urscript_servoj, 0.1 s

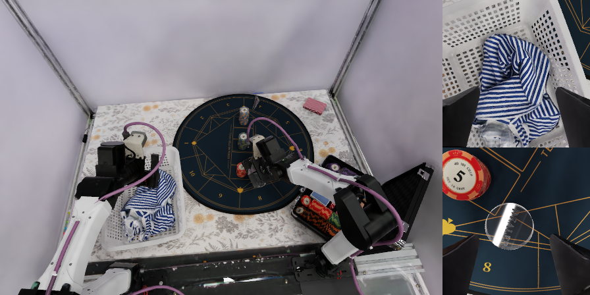R joints 26 93 53 -19 1 2, 325 -151 51, 49 21 -84, 40 -92 0, 81. L joints -9 67 58 -37 7 4, 306 245 185, 67 -22 -71, -28 -96 3, 88. Camera -101 15 930, 54 -3 -84, -9 -100 -2
servoj([0.4473, 1.6168, 0.9332, -0.3318, 0.0212, 0.0285]) # right
rq_move(19) # right
servoj([-0.1530, 1.1694, 1.0144, -0.6508, 0.1254, 0.0753]) # left
rq_move(0) # left

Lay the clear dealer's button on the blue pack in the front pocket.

servoj([0.4518, 1.6187, 0.9472, -0.3158, -0.0060, 0.0107]) # right
rq_move(16) # right
